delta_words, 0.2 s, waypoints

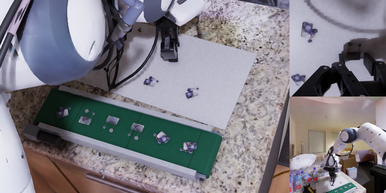R -73 844 642, 0 100 -1, 11 1 99, 39. Camera 863, -14 84 52, 99 16 0

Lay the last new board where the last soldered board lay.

R left 1 down 6 away 2 tipnear 1 cw 1 close 1
